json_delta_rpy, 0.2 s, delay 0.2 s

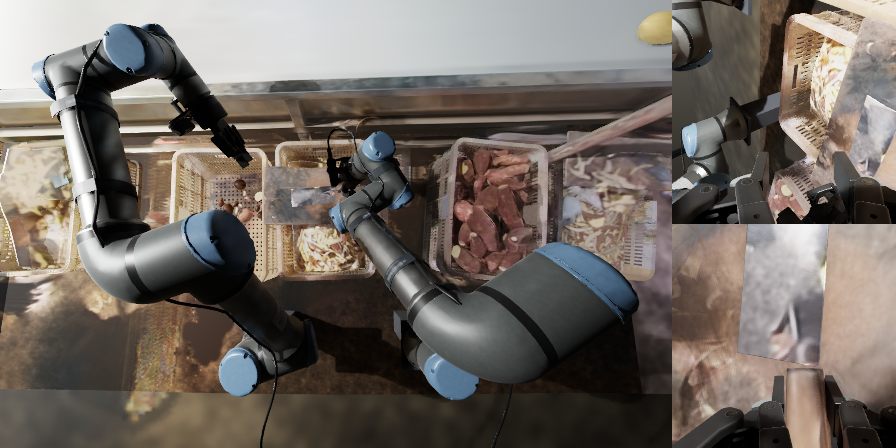R 550 12 305, -6 33 -94, 98 19 0, 28. L 562 271 527, -66 -46 -59, 60 13 -79, 46. Camera 308 3 1171, 12 3 -99, 0 -100 -3

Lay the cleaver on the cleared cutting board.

{"right": {"position": {"x": -0.6, "y": 0.0, "z": -2.0}, "grip": 0.00}}
